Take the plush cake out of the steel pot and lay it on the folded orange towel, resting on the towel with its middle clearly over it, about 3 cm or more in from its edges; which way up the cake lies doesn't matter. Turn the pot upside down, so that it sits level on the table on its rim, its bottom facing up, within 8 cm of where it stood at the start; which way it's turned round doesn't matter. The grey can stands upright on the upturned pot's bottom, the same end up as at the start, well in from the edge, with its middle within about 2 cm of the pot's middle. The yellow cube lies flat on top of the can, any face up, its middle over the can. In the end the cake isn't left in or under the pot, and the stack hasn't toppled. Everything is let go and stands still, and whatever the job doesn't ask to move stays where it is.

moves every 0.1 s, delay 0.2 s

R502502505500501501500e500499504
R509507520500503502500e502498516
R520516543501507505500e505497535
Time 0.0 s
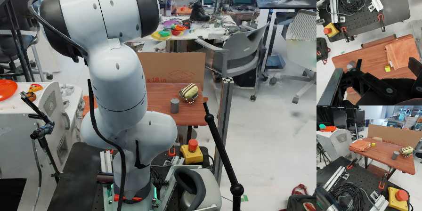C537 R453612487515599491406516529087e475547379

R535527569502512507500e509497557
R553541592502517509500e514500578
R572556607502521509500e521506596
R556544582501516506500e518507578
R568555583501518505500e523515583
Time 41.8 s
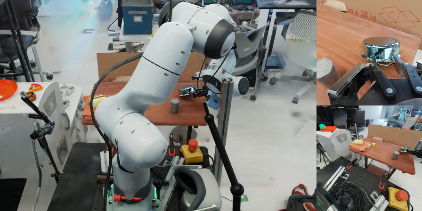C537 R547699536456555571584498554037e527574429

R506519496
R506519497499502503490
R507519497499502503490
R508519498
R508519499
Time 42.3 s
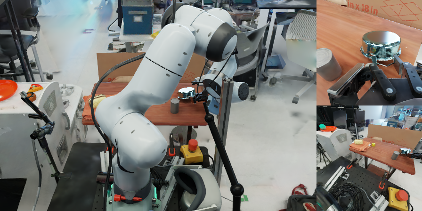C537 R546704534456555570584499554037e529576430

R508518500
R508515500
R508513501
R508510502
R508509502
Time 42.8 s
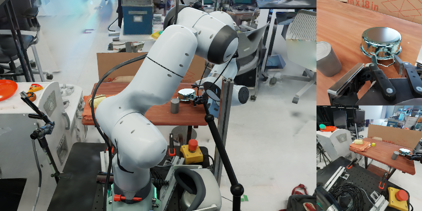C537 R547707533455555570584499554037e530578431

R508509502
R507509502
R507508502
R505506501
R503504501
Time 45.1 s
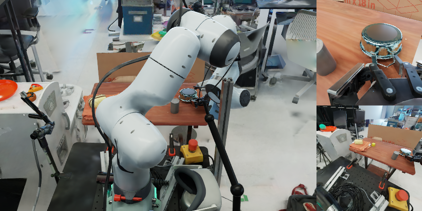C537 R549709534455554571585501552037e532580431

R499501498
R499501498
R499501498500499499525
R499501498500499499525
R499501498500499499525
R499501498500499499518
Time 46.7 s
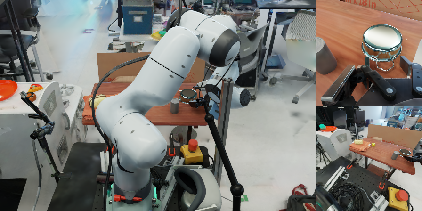C537 R549709533455555571585500553061e531579431

R502469496494499495514
R500460494488497491512
R496456492484496488500
R487461490481496486500
R480467487480496485500
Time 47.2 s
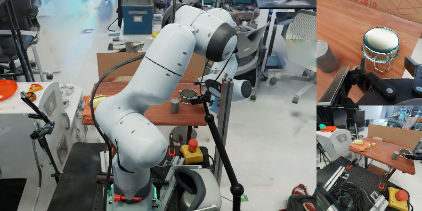C537 R550701532457564564582498557075e525574430

R474477483480497485500
R472483480480497485500
R471489479480497485500
R470493478480497485500
R470496479480497485500
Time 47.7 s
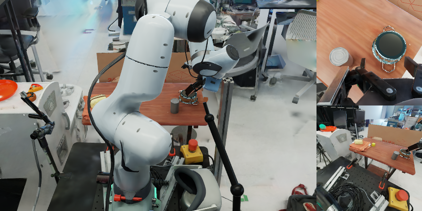C537 R542692528470586542576496564075e510562427

R470497480481497485500
R472498482482497486500
R476499485485498488500
R480500487487499490500
R488500489491500494500
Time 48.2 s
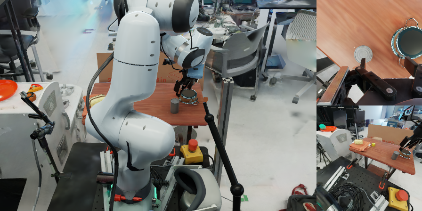C537 R530690522487597518571497571075e499557425

R491500489491500495500
R493500490492500496500
R492500491492500496500
R490499492492500497500
R490499493492500497500
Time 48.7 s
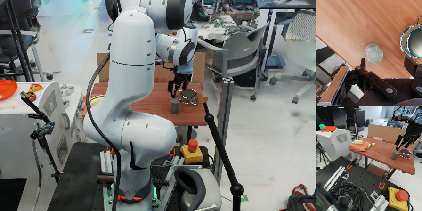C537 R526690519495600509569497573075e495556425

R491499493492500496500
R493499495493500497500
R496499497495501498500
R499499499497501499500
R501499500497501500500
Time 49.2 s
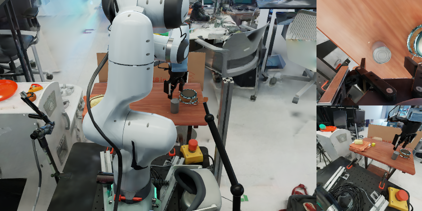C537 R522690517500600502567499574075e493556425

R502499500
hold
R501499502
R501499502
R500501502
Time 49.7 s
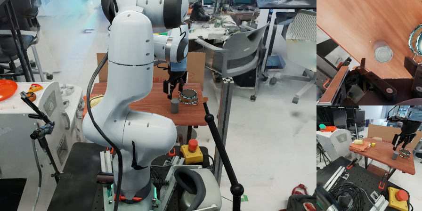C537 R522690516500600500568500573075e493556425

R500502502
R500503502
R500503501
R500503501
R500503501
R500502502
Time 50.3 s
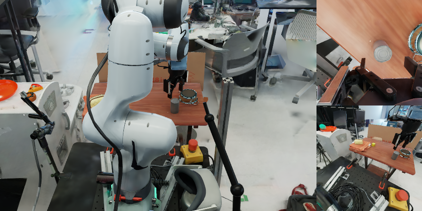C537 R522689517500600499568501573075e493556425

hold
hold
hold
hold
hold
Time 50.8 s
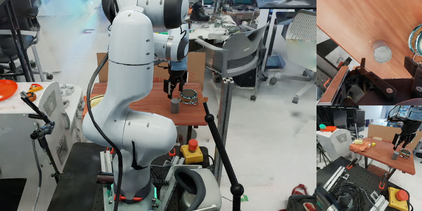C537 R523690517500600499568501573075e493557427

R499515500
R500530500
R500543500
R500540501
R500530500
R500519501
R501508502
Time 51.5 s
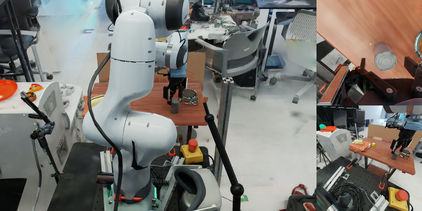C537 R522701516500600498568502574075e494560431

R501502503
R501499503
R500499503
R500499502
hold
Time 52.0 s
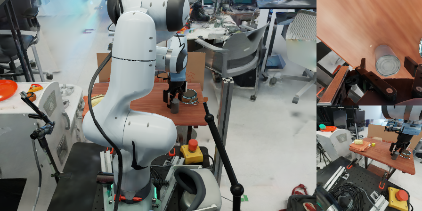C537 R522703517500600498568501574075e495561434

R500500501502501500460
R500500500502501500460
R499501499501501500460
R499501497501501501460
R499501497500501501460
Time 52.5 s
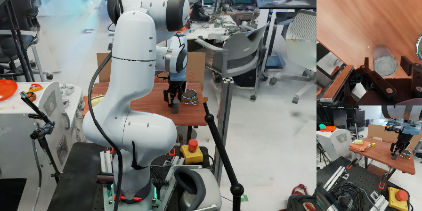C537 R523703518501600500568500573055e495561434

R499500497500500500460
R499500497500500500460
R499500497500500500460
R499500497500500500460
R499500497
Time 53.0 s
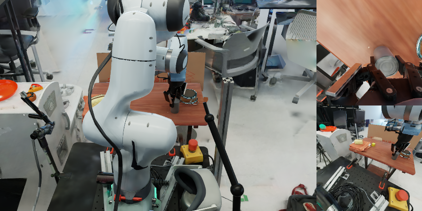C537 R523703518500600500569500573043e495561433

R499500497
R499500497
R499500497
R500482498
R501464499
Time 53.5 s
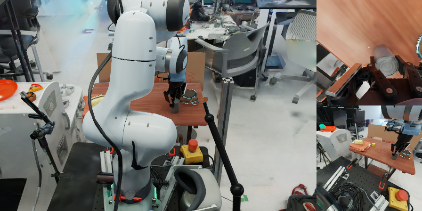C537 R523703518500600500569499573043e494561432

R505455506
R509450512
R518456523
R525465533
R523478529
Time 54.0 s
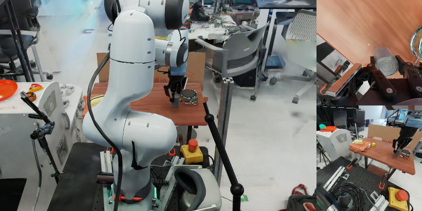C537 R523692519500600501569499572043e494558429

R526487534
R528494539
R532497545498498500490
R533501548498498500490
R532504547
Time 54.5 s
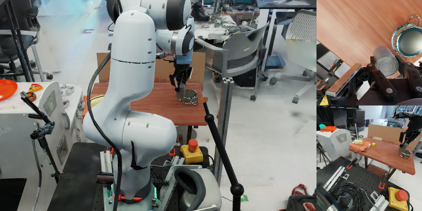C537 R531686528500600501570499572043e496560431

R528505543
R522505536
R516508529
R512510522
R509511518
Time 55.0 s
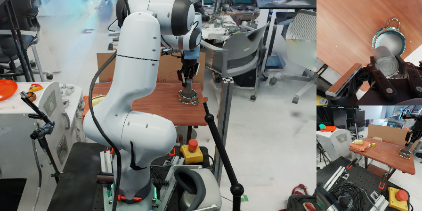C537 R539688539500600501570499571043e499567439

R508510515
R508508515
R507506514
R506506513
R505507512
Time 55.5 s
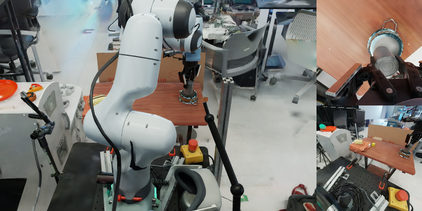C537 R541692541500600500570500572043e501571443

R505506511
R505503511
R505501512
R506499512
R506499512
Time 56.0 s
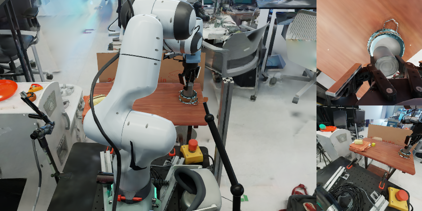C537 R541694541500600499570501572043e501572444

R506499512
R505500510
R503500507
R501500503
hold
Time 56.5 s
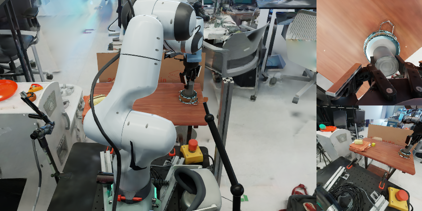C537 R542694544500600501569499573043e502573445

R499499498
R498499498
R498499498
R498499498
R499499499
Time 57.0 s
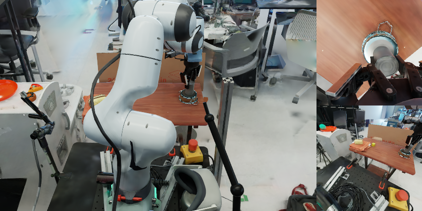C537 R542694544500600500569500573043e502574446

hold
hold
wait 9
R499499499500500500532
R499499499500500500532
R499499499500500500532
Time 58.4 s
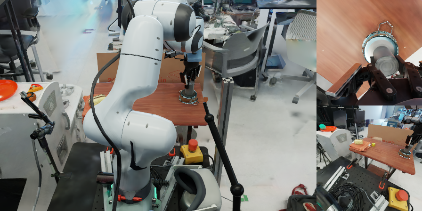C537 R542694544500600500568500573043e501574446

R499499499500500500525
R499499499500500500517
R499500498500500500509
hold
hold
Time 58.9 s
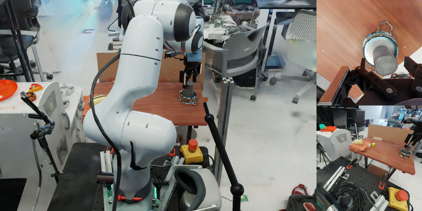C537 R542694544500600500568500573075e501574446

hold
hold
hold
hold
hold
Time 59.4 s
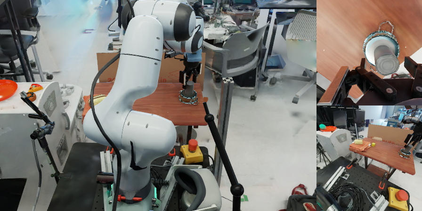C537 R542694543500600499568500573075e501573445

R499482501500499500500
R499464501500498500500
R490458500500495500500
R482459500500492500500
R469474499500489500491
R460489497499488499491
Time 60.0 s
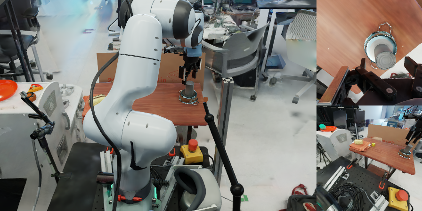C537 R540684544500600501567500574075e500570443

R468499495499490499493
R467506494499489498500
R468509495499488498500
R464511497500487498500
R474508499501490498500
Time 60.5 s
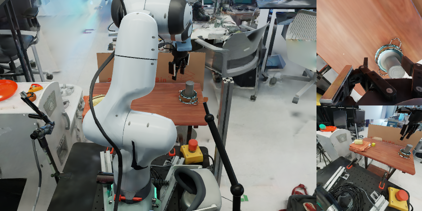C537 R524682543498600499558502582066e495566439

R473508500501490498500
R471509500501489498500
R465510500501488498500
R474508500502490497500
R473508500502489497500
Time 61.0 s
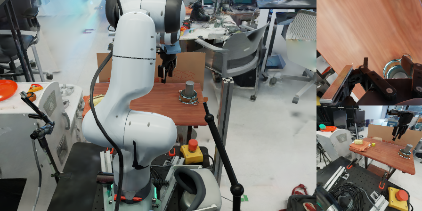C537 R510685542498600499548502588066e492565439

R471508500502489498500
R465509501501488498500
R475507502501490498500
R473508502502490498500
R471509503502489498500
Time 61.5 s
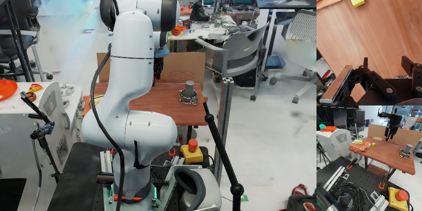C537 R496689542498600498537502593066e488565439

R465511502502487498500
R474509503501490498500
R472510504502490498500
R470511505502489498500
R467513505502488499500
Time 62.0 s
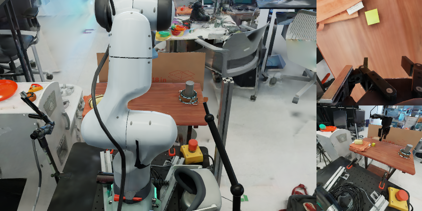C537 R483691540499600499527502596066e484565439

R473512506501490499500
R477512507501491499500
R482512509502492499500
R484512510502492499500
R486512510502493499500
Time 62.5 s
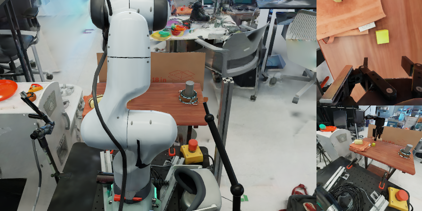C537 R471693539499600499517502598066e482565440

R488511510501494498500
R490511510501494498500
R492510510502495499500
R493509511502495499500
R493509512502496499500
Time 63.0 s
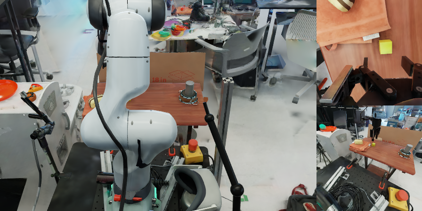C537 R465695539499600498512502599066e480566441

R493509511502496499500
R495508511501496499500
R498508511501497499500
R501507512501497499500
R502507512502497499500
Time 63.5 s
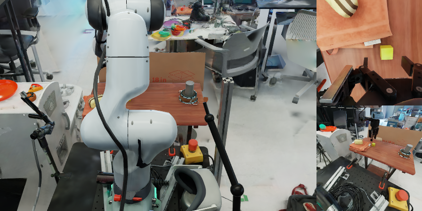C537 R462696539499600499510501600066e479566441

R502506512502498499500
R502506512
R502506511
R501505509
R501503507
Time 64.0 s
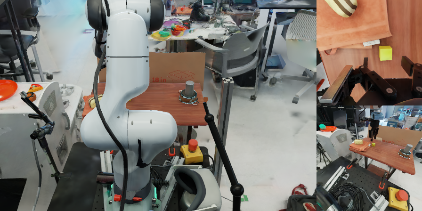C537 R462697540500600500508500600066e479567442

R501501504
R501499502
R501498500
R500498498
R500499498
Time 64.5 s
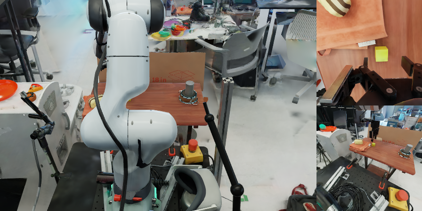C537 R463698542500600501508499600066e479568443

R499499497
R500499497
R500499497
R500499497
R500499498
R500499497
R501499498
R501499498
R501499498
R500499497
R500499497
R501514497
R501528498
R501542499
R501539503
R501532506
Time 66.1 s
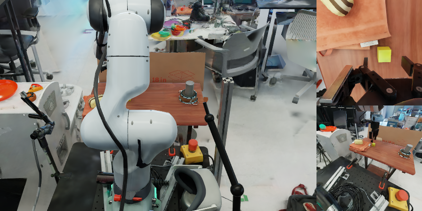C537 R463702540500600499507501600066e479569444

R502523508
R502513509
R502508509
R501506509
R501505509
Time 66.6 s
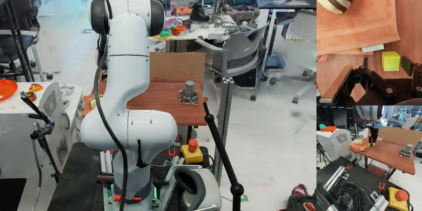C537 R463709539500600499507501600066e479572448

R501505509
R501505509
R501505508501501499460
R500505507500501499460
R499504505500501499460
R498502504500501500460
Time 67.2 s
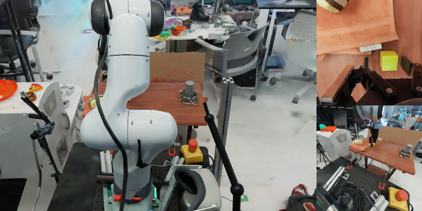C537 R463710540500600500507500600055e479573448

R498500501500501500460
R499499500500500500463
R500499499499500500470
R501499498499500500471
R501499498499500500471
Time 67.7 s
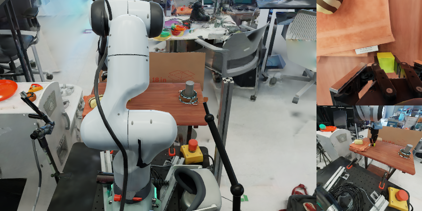C537 R463711542500600500508500600029e479574449

R501499498
R500499498
R500499498
R500499498
R501479499
R501459499
R507450499
R513448497
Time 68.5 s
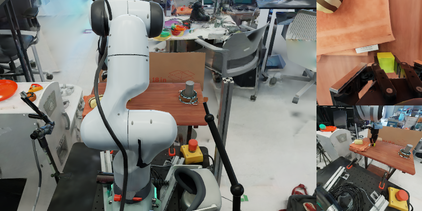C537 R464709542501600499508501600029e479573448

R524456495
R534464494
R532475493
R536482493
R537485493
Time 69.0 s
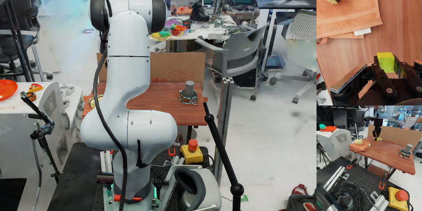C537 R472693544502600500509500600029e482567443

R541486493
R530488492
R531488493
R532487494
R538486494
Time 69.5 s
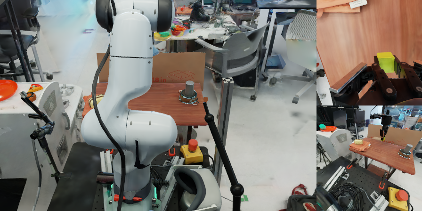C537 R487690544502600499509500600029e486566440

R529488495
R531488496
R533487497
R538486498
R529488498
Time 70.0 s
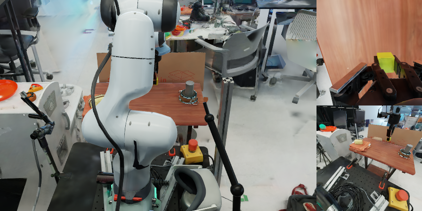C537 R500687543502600499509501600029e490565439

R531488498
R533488499501499503490
R538487499501498503490
R529490499501498503490
R531490500
